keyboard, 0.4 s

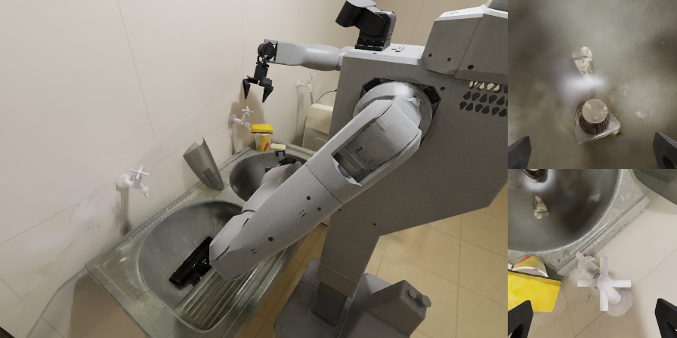R 4 409 1150, -23 95 -20, -92 -28 -28, 89. L 112 697 919, -11 71 69, 99 0 16, 89. Camera 753, 0 58 81, 100 0 0

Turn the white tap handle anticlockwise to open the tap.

R> a1 w1 L> x1
